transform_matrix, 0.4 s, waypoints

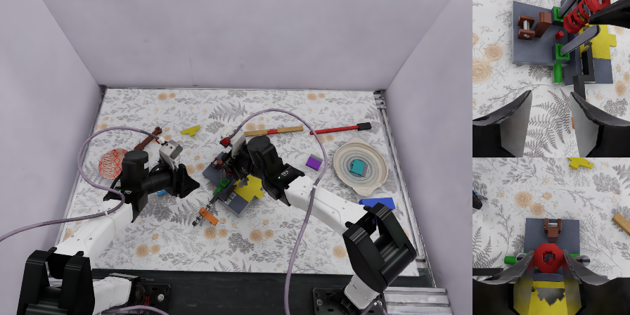R 376 47 137, 51 71 -48, 82 -58 2, 30. L 323 158 114, 52 -70 -49, -58 -71 39, 44. Camera -5 10 909, 46 2 -89, 2 -100 0
right matrix: 0.263 0.817 0.513 0.376 0.398 -0.576 0.714 0.047 0.879 0.016 -0.477 0.137; gripper: 0.030
left matrix: 0.620 -0.584 0.524 0.323 -0.079 -0.711 -0.699 0.158 0.781 0.392 -0.487 0.114; gripper: 0.044

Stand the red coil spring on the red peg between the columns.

right matrix: 0.296 0.799 0.523 0.379 0.397 -0.601 0.693 0.042 0.869 0.002 -0.496 0.108; gripper: 0.000
left matrix: 0.577 -0.406 0.708 0.325 0.311 -0.693 -0.651 0.151 0.755 0.596 -0.274 0.130; gripper: 0.045
